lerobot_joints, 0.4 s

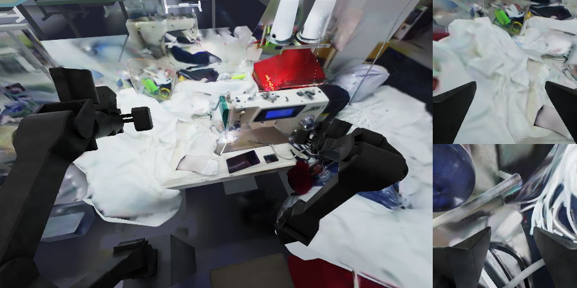R joints -44 102 43 18 -10 -6, 333 -507 36, 66 -39 -65, -53 -84 -4, 53. L joints -1 71 73 -44 0 0, 354 224 276, 75 -1 -66, -2 -100 0, 86. Camera -33 17 624, 58 -11 -81, -19 -98 0
{"right_j1.pos": -43.7, "right_j2.pos": 102.2, "right_j3.pos": 43.2, "right_j4.pos": 18.0, "right_j5.pos": -10.3, "right_j6.pos": -5.6, "right_grip.pos": 62, "left_j1.pos": -1.1, "left_j2.pos": 70.7, "left_j3.pos": 73.5, "left_j4.pos": -44.2, "left_j5.pos": -0.1, "left_j6.pos": -0.1, "left_grip.pos": 100}

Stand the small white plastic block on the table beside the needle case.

{"right_j1.pos": -43.0, "right_j2.pos": 104.3, "right_j3.pos": 44.5, "right_j4.pos": 18.4, "right_j5.pos": -9.2, "right_j6.pos": -5.1, "right_grip.pos": 62, "left_j1.pos": -1.1, "left_j2.pos": 70.7, "left_j3.pos": 73.5, "left_j4.pos": -44.2, "left_j5.pos": -0.1, "left_j6.pos": -0.1, "left_grip.pos": 100}
